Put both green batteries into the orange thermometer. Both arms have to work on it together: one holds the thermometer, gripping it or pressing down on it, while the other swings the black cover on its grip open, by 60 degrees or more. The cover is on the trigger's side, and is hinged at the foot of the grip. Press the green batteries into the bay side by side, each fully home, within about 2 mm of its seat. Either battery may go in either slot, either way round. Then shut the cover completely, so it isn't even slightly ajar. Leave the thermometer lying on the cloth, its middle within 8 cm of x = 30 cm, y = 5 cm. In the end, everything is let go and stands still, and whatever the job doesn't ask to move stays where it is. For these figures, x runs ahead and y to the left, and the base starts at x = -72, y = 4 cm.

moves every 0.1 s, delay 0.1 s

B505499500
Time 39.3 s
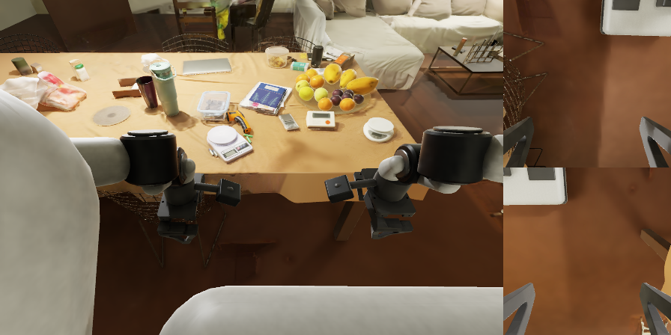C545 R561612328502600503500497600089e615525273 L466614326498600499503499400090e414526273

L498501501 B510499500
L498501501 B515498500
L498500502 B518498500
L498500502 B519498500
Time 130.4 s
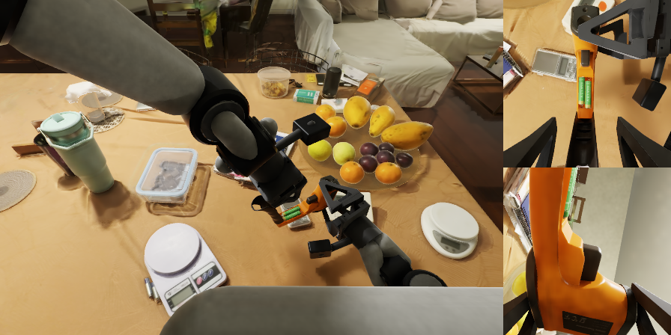C545 R541609340450499587480403487072e567605215 L517589324546584527548502412050e450487272

L480497487509500483500e455520471
L480501488509500484500e456526475
L481514489507499484500
L484523489507499484500
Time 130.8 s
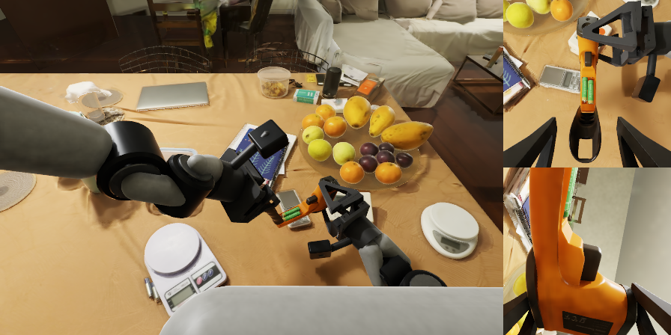C545 R541609340450499586480403488072e567605215 L510588320565566538548503412050e434494262

L493527494505500488500e480534516
L498526498502499493500e484534518
L502521500501499495500
L501515498
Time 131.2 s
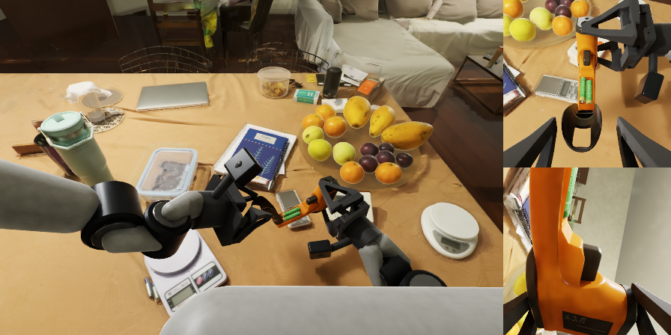C545 R541609340450499586480403488072e567605215 L507596319574552543549502413050e427506266

L504511499e493517506
L507508501e491518503
L503512498
L503512494
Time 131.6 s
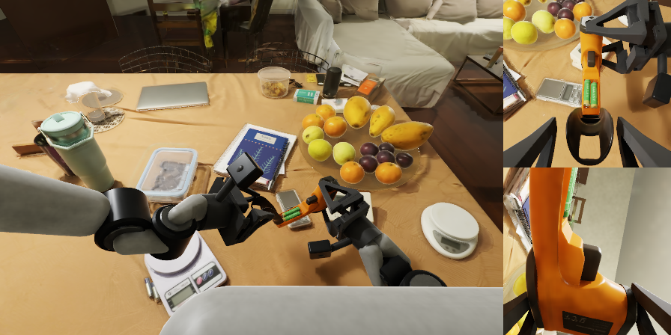C545 R541609340450499586480403488072e567605215 L509599321575550544549503413050e425512269

L503508497
L504507499e494512501
L502507501e493514500
L501509496
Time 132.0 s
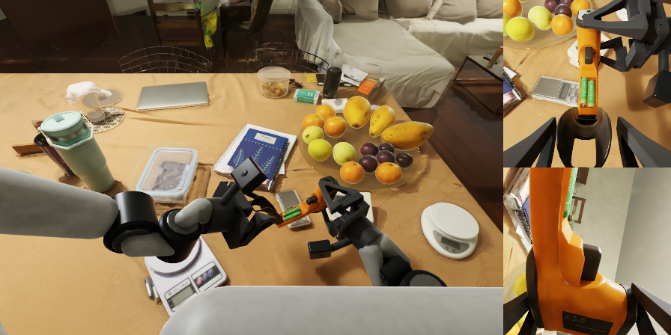C545 R541609340450499586480403488072e567605215 L510601322575550543549503413050e424515271

L502509494
L502504497
L501503496
L501503497
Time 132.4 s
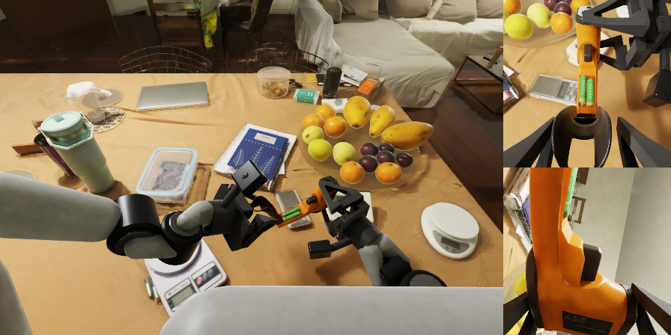C545 R541609340450499586480403488072e567605215 L511603321575550543549501413050e424517271

L500503497
L500503497
L500502497
L500501498
hold
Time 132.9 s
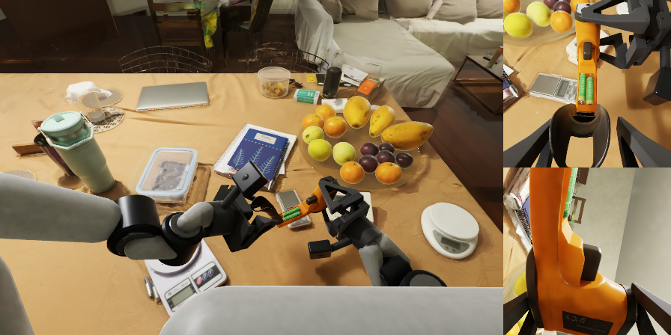C545 R541609340450499586480403488072e567605215 L510604321575551543549502413050e424518271

hold
L503502502502502498500
L505504505503504496500
L503502505502503496495
L502498502500501498495
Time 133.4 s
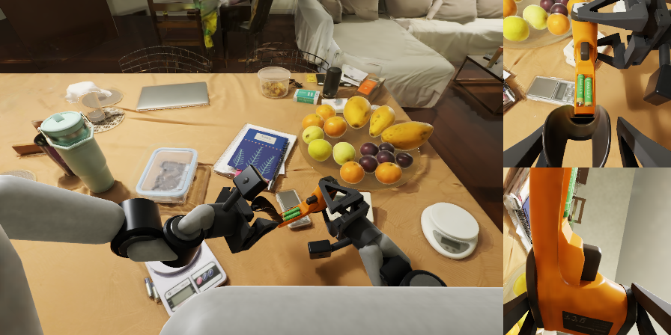C545 R541609340450499586480403488072e567605215 L511605321577548542546502411049e424520273

L501497500500500499492
L501498501500500499492
L500498501500500499492
L501497501500500499492
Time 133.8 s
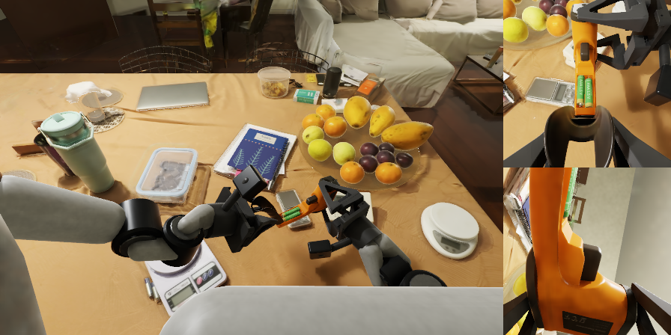C545 R541609340450499586480403488072e567605215 L512605322578548541546502411037e424520273

L501497501500500499492
L500498500500500500492
L500499500500500500492
L500499500500500500492
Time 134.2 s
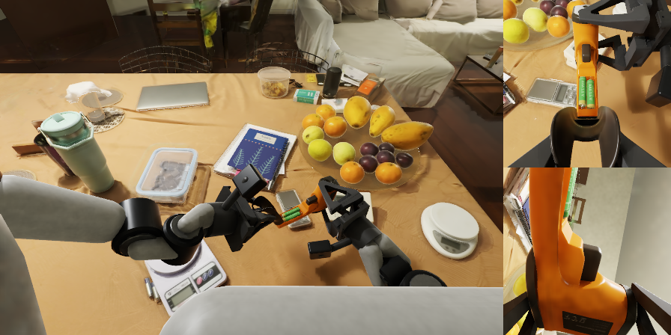C545 R540609340450499586480403488072e567605215 L512605322578547541546502411027e424520273

L500499500500500500495
L500499500500500500495
L505497502498500504506
L509495505496500507500
